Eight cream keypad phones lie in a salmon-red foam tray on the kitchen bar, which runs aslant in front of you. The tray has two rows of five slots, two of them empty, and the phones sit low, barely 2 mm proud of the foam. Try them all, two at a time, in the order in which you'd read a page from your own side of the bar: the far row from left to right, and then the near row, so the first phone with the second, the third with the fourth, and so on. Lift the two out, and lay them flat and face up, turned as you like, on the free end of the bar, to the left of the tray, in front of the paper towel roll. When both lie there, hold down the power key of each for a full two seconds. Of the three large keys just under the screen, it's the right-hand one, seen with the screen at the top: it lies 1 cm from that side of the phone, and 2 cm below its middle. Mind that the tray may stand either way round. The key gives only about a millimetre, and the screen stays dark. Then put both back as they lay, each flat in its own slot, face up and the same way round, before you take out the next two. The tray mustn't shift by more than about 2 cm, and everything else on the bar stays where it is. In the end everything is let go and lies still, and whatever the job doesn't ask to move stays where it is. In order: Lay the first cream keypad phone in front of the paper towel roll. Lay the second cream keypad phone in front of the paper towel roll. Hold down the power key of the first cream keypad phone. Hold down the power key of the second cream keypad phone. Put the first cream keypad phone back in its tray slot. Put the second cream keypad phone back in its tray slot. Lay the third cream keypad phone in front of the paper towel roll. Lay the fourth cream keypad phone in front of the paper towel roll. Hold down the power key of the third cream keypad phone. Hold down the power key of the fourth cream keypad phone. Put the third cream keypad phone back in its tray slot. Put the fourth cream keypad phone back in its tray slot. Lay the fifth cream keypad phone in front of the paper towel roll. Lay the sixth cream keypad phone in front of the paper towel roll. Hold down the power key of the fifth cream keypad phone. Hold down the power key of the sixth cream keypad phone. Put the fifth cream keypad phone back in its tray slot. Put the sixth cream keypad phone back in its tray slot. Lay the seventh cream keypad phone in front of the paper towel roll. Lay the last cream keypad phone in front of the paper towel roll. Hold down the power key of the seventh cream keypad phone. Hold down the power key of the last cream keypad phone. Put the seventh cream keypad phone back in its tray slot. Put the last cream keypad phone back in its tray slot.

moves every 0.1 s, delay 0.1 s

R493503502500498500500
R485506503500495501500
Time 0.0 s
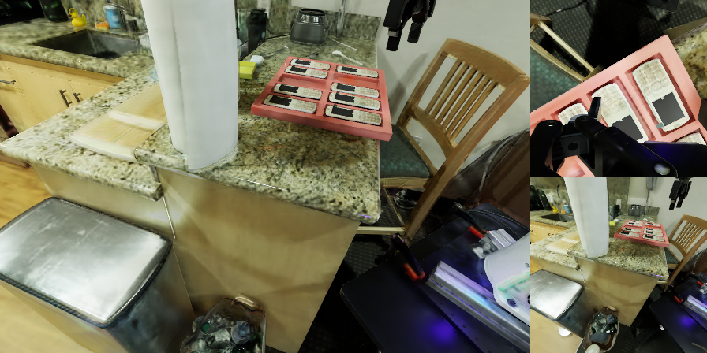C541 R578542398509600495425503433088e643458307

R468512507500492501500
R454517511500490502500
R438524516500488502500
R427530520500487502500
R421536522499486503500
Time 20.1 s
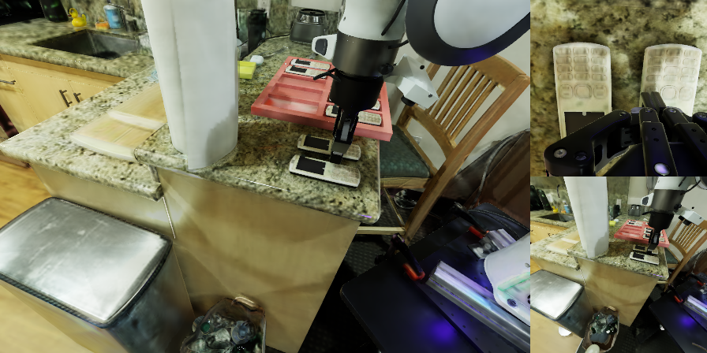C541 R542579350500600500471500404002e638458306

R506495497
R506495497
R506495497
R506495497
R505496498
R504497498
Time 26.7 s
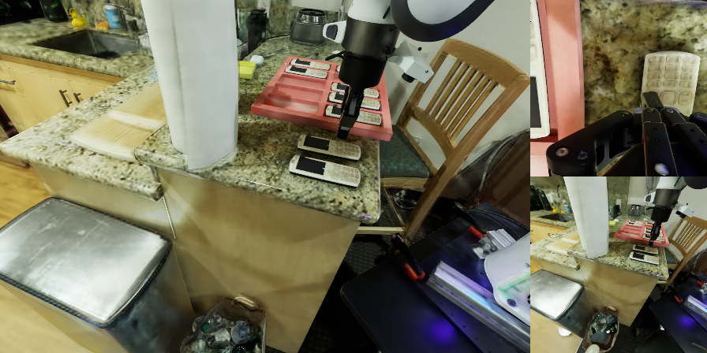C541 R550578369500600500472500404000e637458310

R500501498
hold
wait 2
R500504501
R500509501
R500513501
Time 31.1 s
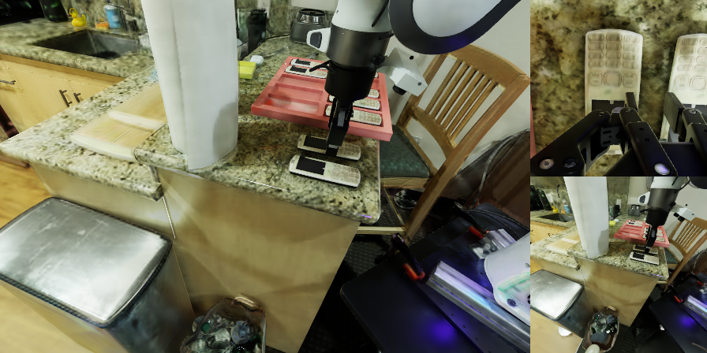C541 R540579355501600501475501403036e635458309

R489510474499504501540
R493514488499504501537
R496514495499504501528
R497512497499504501518
R498507498500504502508
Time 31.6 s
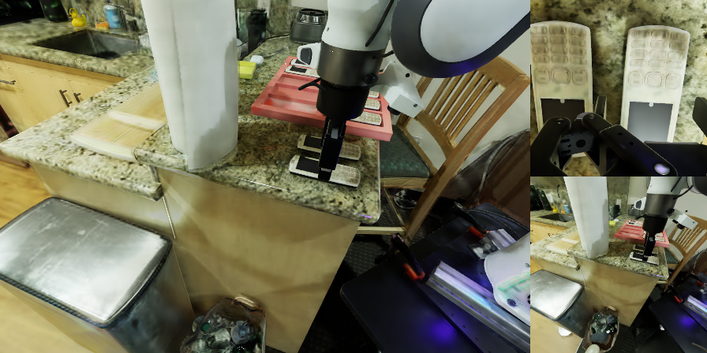C541 R537582346502600500473501404084e633458309

R499503498500503502500
R499500498500503502500
R500499498500503502500
R500499498501503502500
R500499498
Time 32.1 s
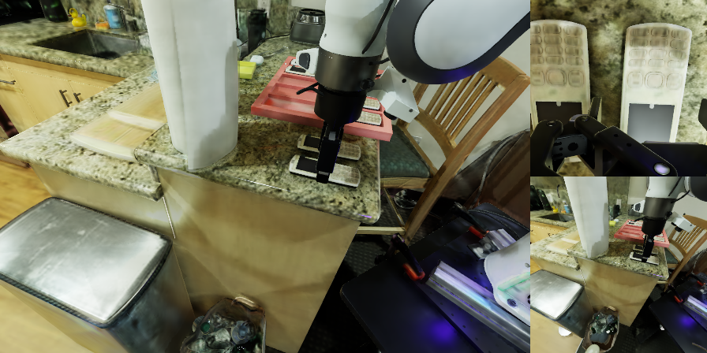C541 R536584346501600500472500404087e632458310

R501499498
R502498499
R502497500
R502497501
R501498500
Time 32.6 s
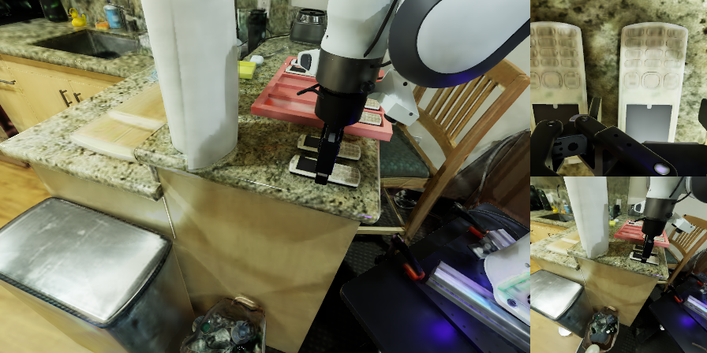C541 R536584346500600500470500405087e632458310

hold
hold
hold
hold
hold
R500501500499499499460
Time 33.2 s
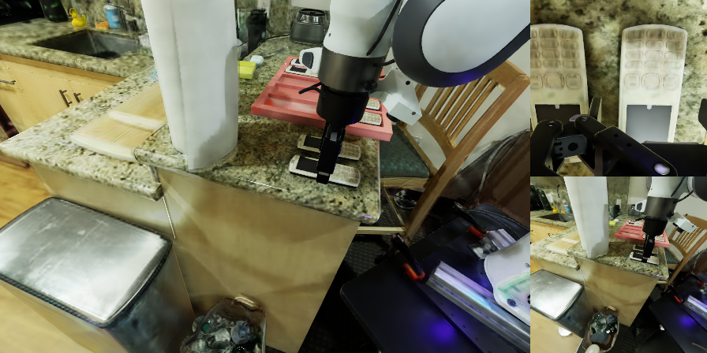C541 R537583346500600501470501405087e633458309

R500501500499499499460
R500502500499499499460
R500503500499499499460
R500503500499499499460
R499504500499499499460
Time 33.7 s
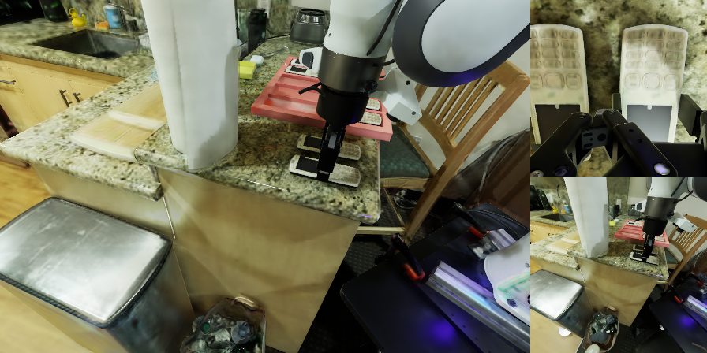C541 R537583346500600501470501405055e633458309

R499492500499499499460
R499481500499499499460
R497466512
R495452525
R490457552
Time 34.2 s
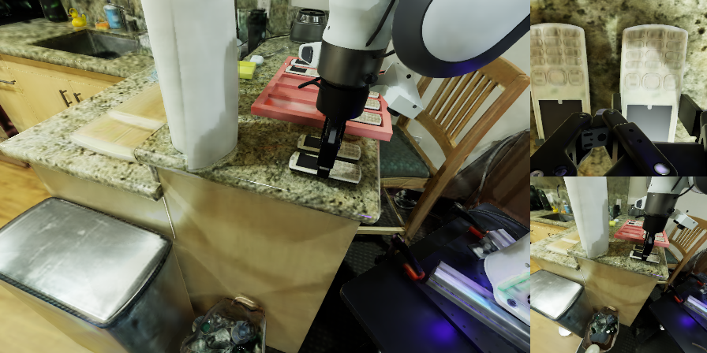C541 R536578347500600501470501405055e633458310

R487468574
R484483590
R481496598499498498490
R478504599498498497490
R475507598498497497490
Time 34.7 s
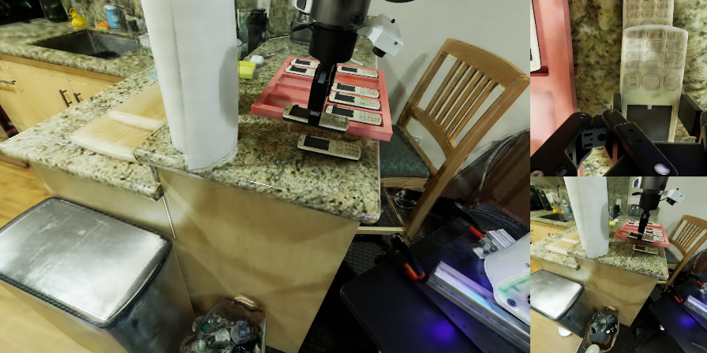C541 R533568373497600502468501405055e630459316

R475508591498497497490
R476508584499497497490
R480513568499497496490
R484517554499497496490
R489519535500497497490
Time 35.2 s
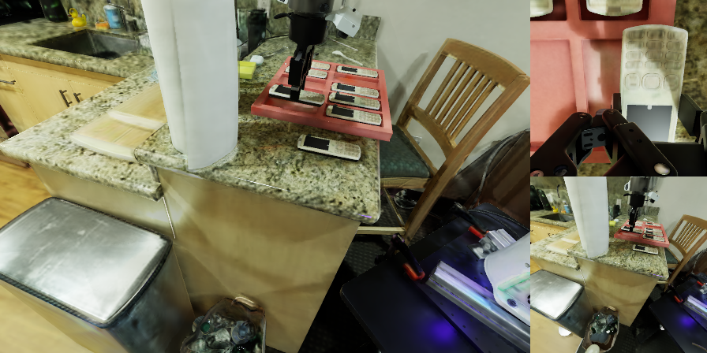C541 R526571404498600500468499405055e617465335

R493519522500497497490
R496514513500497497490
R498509510501497498490
R498505510502497498490
R499502510502497498490
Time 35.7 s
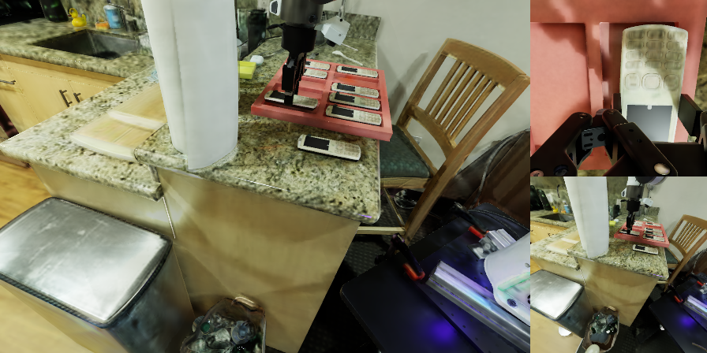C541 R524577407499600498469498405055e613468340

R498502510502497498490
R498502509502497499490
R498502509502497499490
R499502509502497498490
R498502508
R498502506
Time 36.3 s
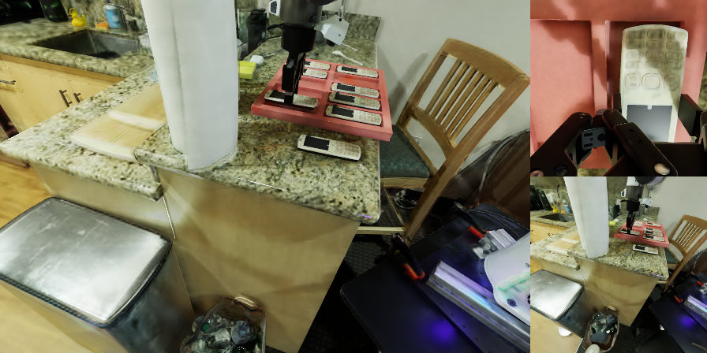C541 R524577408500600500470499405055e613468341

R499501503
hold
hold
R502498498
R502499498
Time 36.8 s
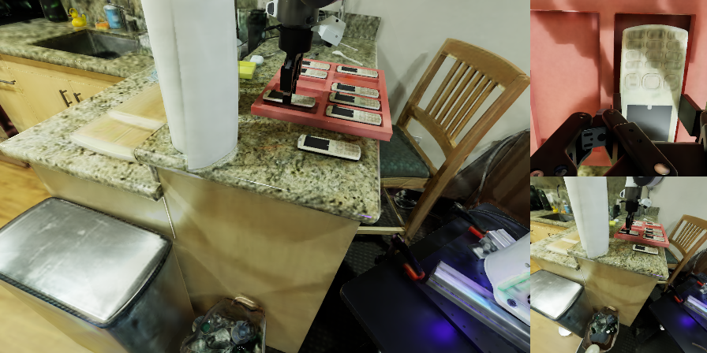C541 R523577410500600500471500404055e612469342

R502499498
R502499499
R502499499
R501499499
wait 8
R501503499500501501490
R501507499
R501510499
R500512500
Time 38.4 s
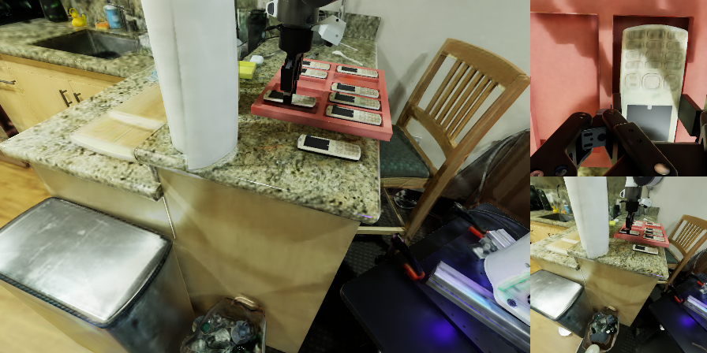C541 R524578409501600500472500404055e612469342

R499513501
R498513502
R497512503
R496510503
R495509504
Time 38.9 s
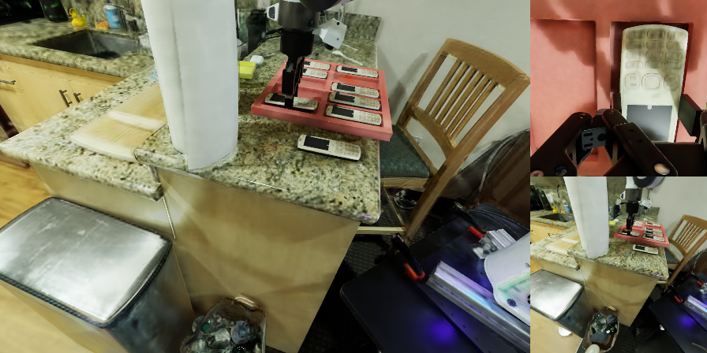C541 R525579409502600499471500404055e612469342

R495509504
R496508503
R498506502
R498505501
R498504500
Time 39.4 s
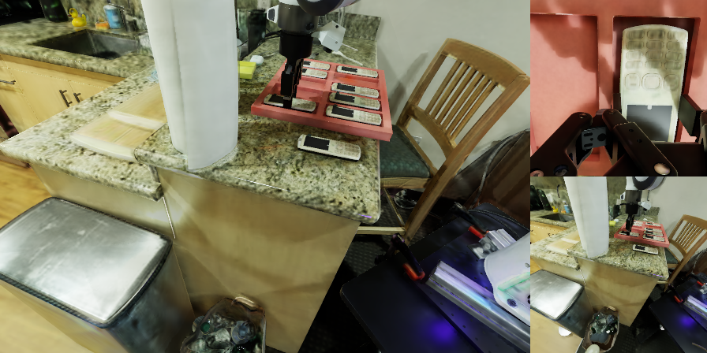C541 R524580410500600500471500404055e611470342

R498504500
R498504500
R499502500500501500514
R500500499500501500512
R500491499500501500533
R500482499500501500533
R508477482500501500533
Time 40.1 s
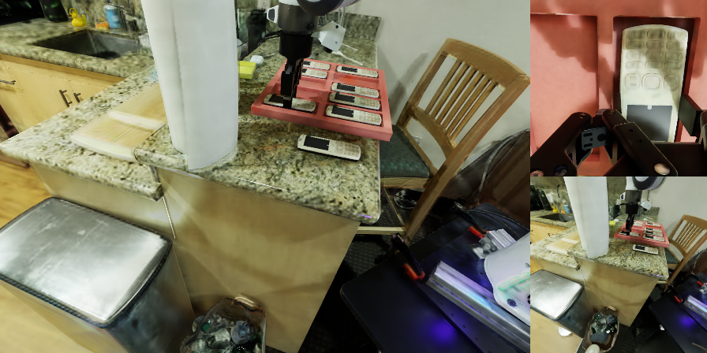C541 R524580410500600500471500404055e612469341

R515471465500501500533
R526472439500501500532
R535477417499501500513
R543484407
R546489406
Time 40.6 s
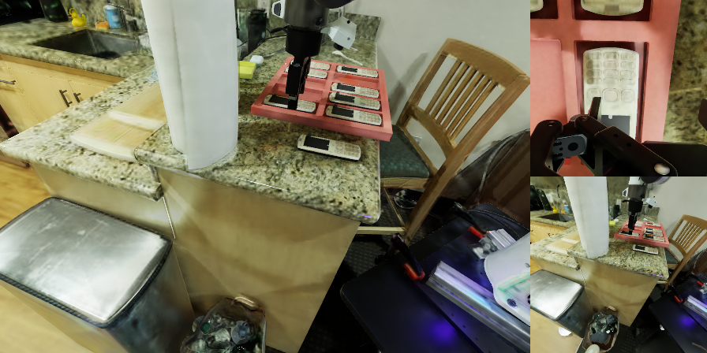C541 R527576396500600500471500404087e617465333

R545497417
R542504427
R533513448
R525520464501500501500
R516519480
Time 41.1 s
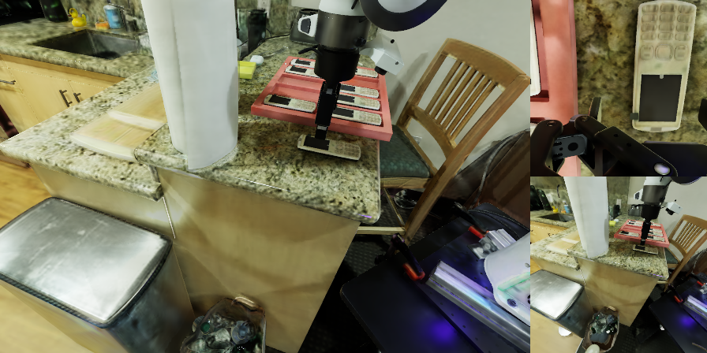C541 R539578370501600500472500404087e630459316

R509517489
R504510493
R501506495
R500503495
R499501495
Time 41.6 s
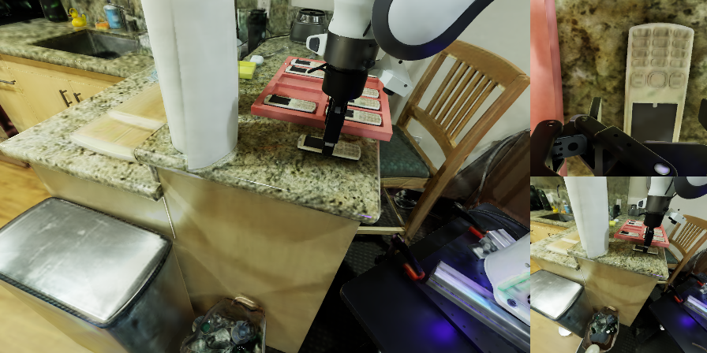C541 R542583367500600501472501404087e631458314

R499501495
R499500495
R499500495
R499500496
R500500497
hold
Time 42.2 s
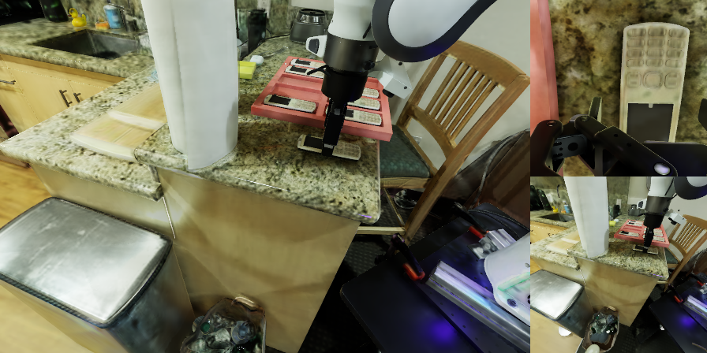C541 R542584366500600500472500404087e631458314

hold
R502499501
R501499501
hold
hold
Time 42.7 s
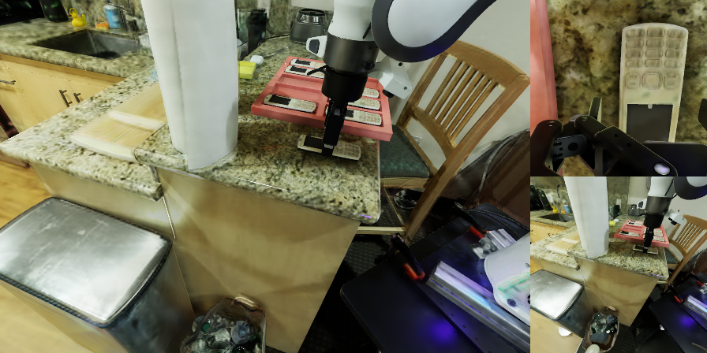C541 R542584366500600500471500404087e631458314

hold
R501500500500500500460
R501500500500500500460
R501501500500500500460
R501501500500500500460
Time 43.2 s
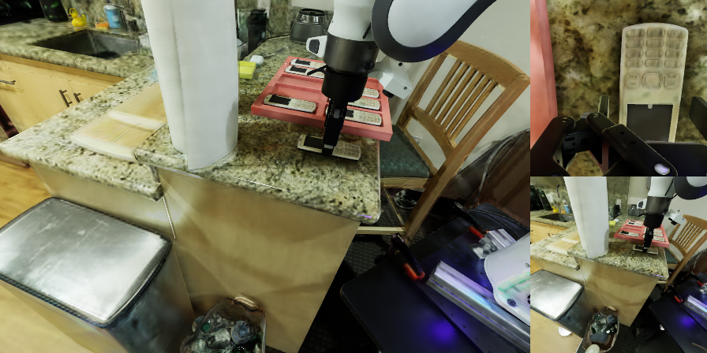C541 R542584366500600500471500404070e631458314

R501502500500500500460
R501502500500500500460
R500492500500500500460
R500483500500500500460
R499467507
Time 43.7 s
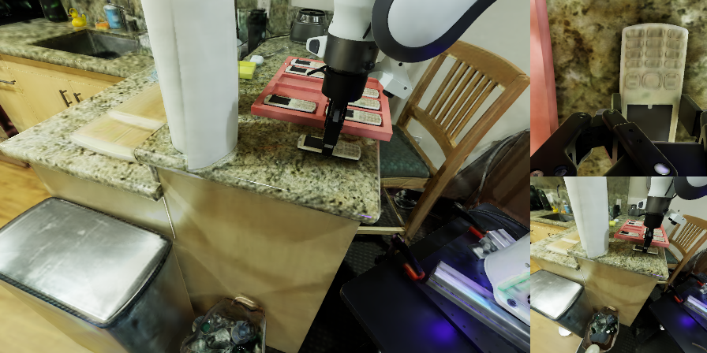C541 R542584366500600500471500404055e631458314

R498452513
R493454538
R490462559
R487478578
R485492588499498498490
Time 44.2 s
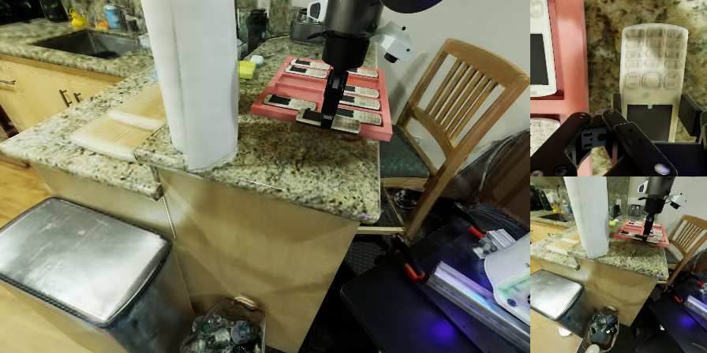C541 R540570375498600501469500405055e632459314

R481502593499498497490
R478507594498497497490
R477508591498497497490
R478507589499497497490
R480508581500497497490
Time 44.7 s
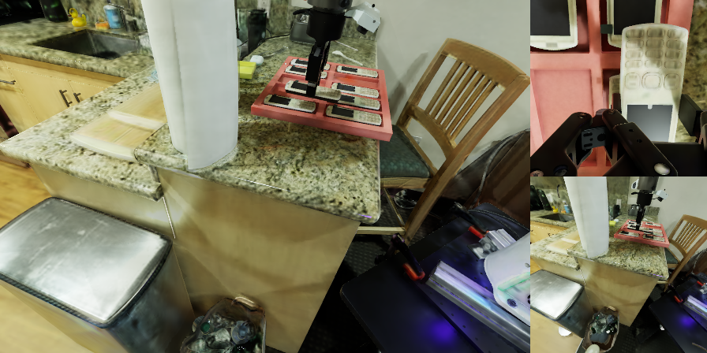C541 R535569406497600500469499405055e622463331

R482510573500497497490
R486515555500497497490
R489519541500497497490
R493519526500497496490
R496516517501497496490
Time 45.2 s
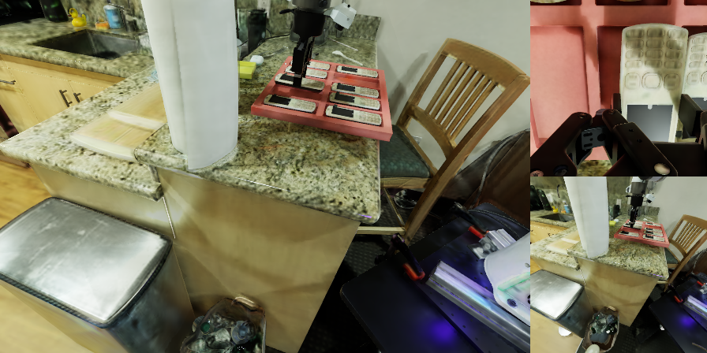C541 R530573426497600499468498405055e613471346

R499511512501497497490
R500507509502498497490
R501503508502498498490
R500502509502498498490
R500501509502498498490
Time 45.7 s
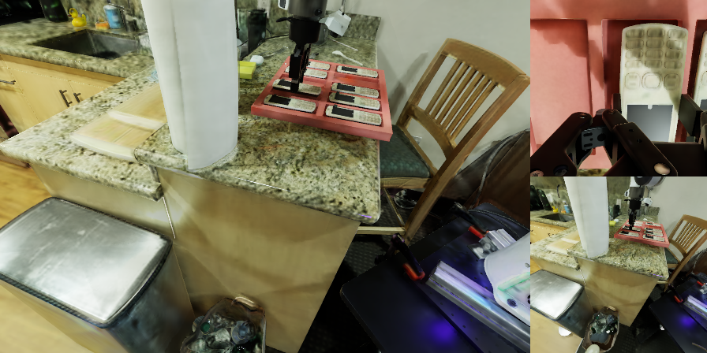C541 R530577427498600498469498405055e611473349

R500501509502498498490
R500501509502498498490
R501501509502498498490
R501502507502498498490
R500502505
R499501502
hold
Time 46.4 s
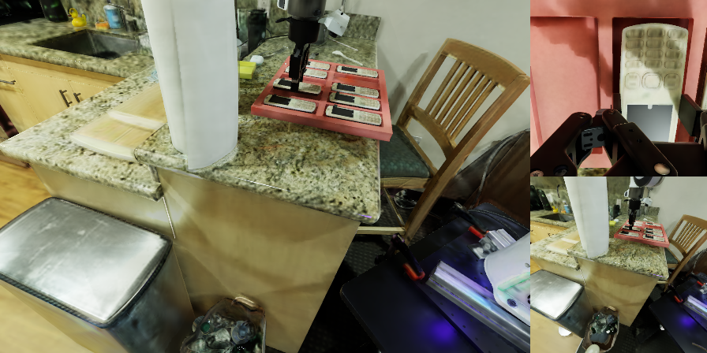C541 R530578429500600500470500405055e610474350

hold
R502499499
R502499499
R502499499
R501499499
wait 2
R501503498
R502506498500502500490
R502509498
R502512498
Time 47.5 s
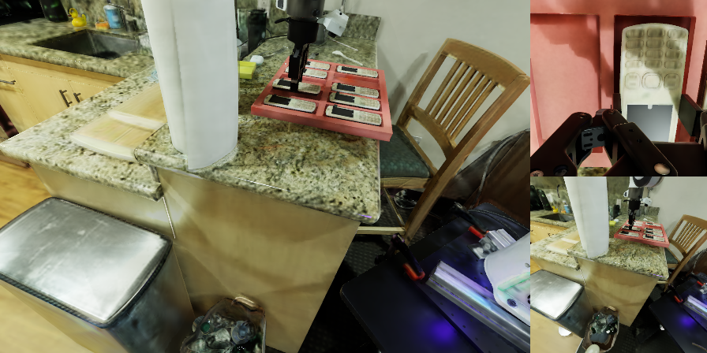C541 R530578430500600500470500404055e610474350

R501512498
R500512499
R499509500
R499507500
R499505500
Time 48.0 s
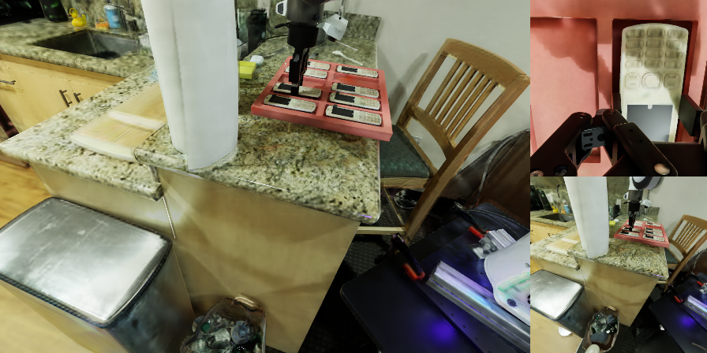C541 R530580429501600499470499404055e609475351

R499505501
R499505501
R499505500
R499505500
R499505500
R500502500501501501514
R500500499501501501512
R500492499501501501533
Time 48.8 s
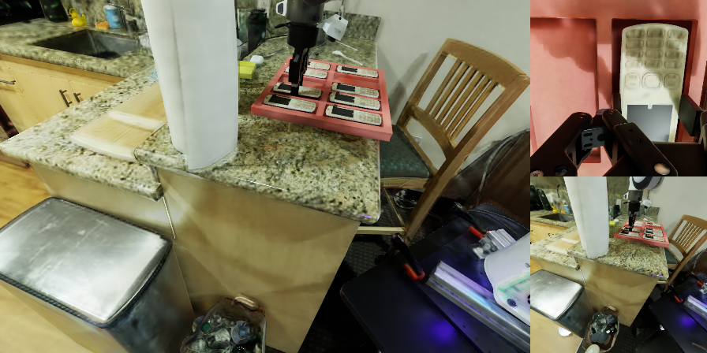C541 R530580429501600499470499405058e609475350

R501484499501501501527
R506477513501501501518
R510472527501501501509
R518477549
R524485565
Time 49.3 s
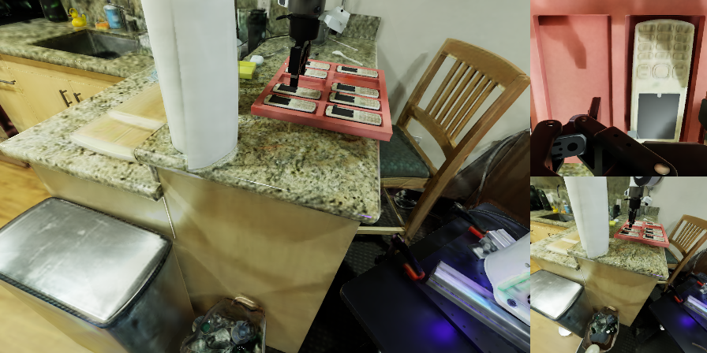C541 R531575434500600502469501405088e610475351

R524494574
R521503577497498499500
R514511569497498500500
R509515562497498500500
R502520543497498500500
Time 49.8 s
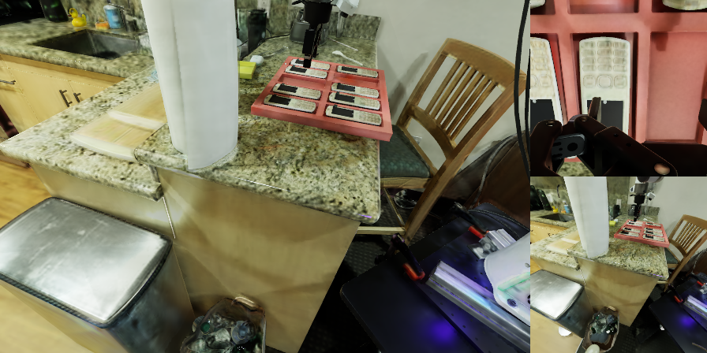C541 R542572459501600502468502405088e610482361

R498523527497498501500
R495521514498498501500
R496516506498498501500
R496510504
R496505504
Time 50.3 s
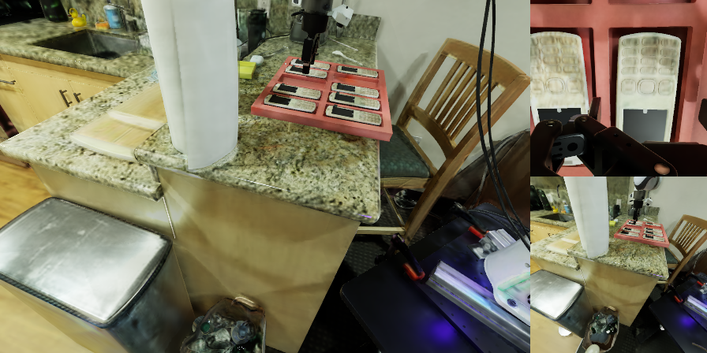C541 R543580467501600501469501405088e607491369

R496502504
R496501504
R496501504
R496501504
R497501503
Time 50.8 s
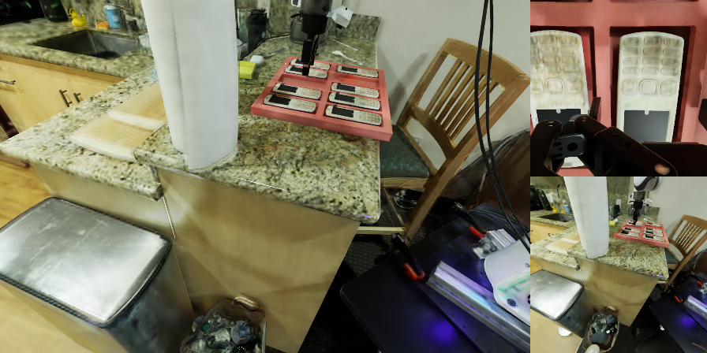C541 R543581467501600501470501405088e607492369

R498501502
R498501500
hold
hold
hold
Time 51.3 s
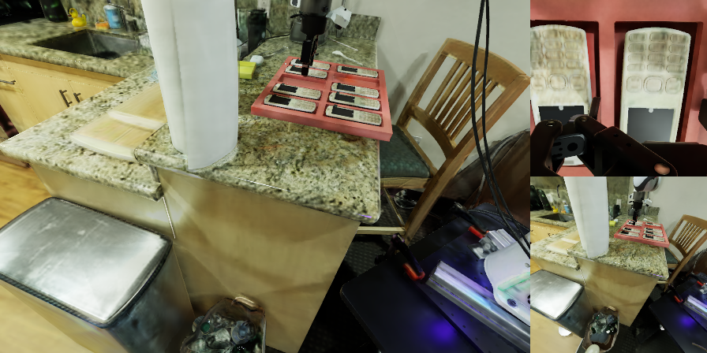C541 R542581468501600501470501404088e607493370

hold
hold
hold
hold
R501500499500499500460
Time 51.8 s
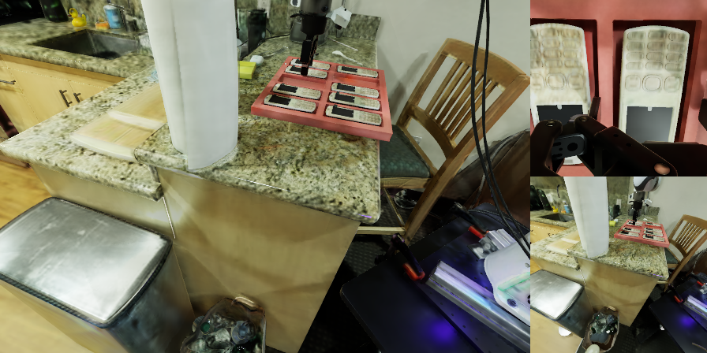C541 R542581468500600500470500405088e607493370

R501501499500499500460
R501501500500500500460
R501502499500500500460
R502504500500500499460
R502507500500500499460
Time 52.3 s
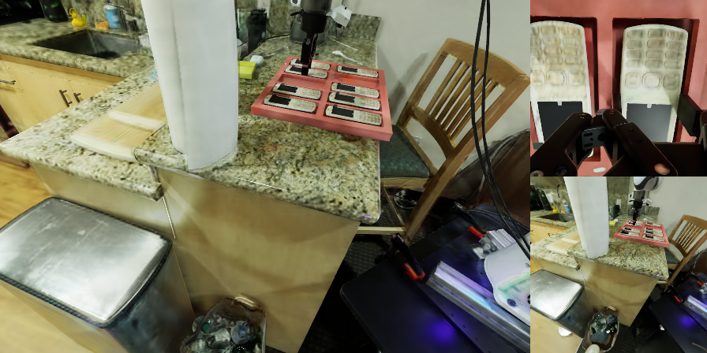C541 R541580468499600500471500404055e607493370

R502507500500500499460
R502508500500500499460
R502496500
R502485500
R501473485
R501463470
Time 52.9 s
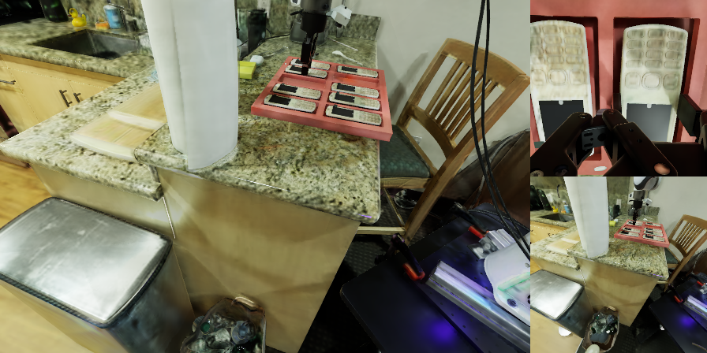C541 R541579468499600500471500404055e607492369

R501467441
R502474416
R504484399499502497490
R506491391500502498490
R510496390501503498490
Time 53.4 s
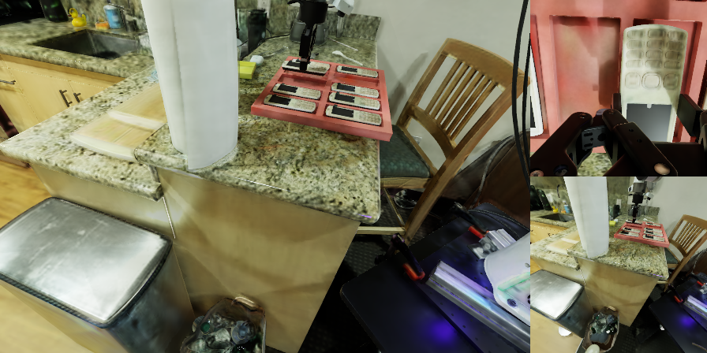C541 R536571449499600499473498404055e610480359

R514498391502503498490
R516498393502504498490
R516497395503504499490
R515496397503504500490
R514496398503503500490
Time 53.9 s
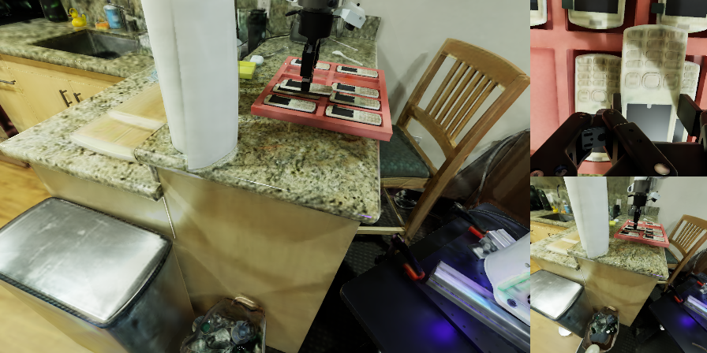C541 R534571411500600498474498404055e618466338

R513496400503503500490
R512496402503503500490
R512497404503504500490
R511497405503504500490
R511500412503504501490
